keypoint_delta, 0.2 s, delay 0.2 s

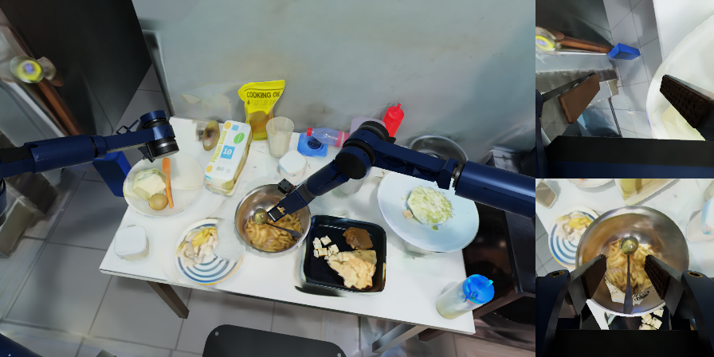R 26 784 442, -39 90 21, 67 12 73, 50. L -431 857 709, -48 80 37, 70 60 -38, 73. Camera 931, 0 82 57, 100 0 0

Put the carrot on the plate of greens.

R500500500497500497504501503 L522485485596501500538569445
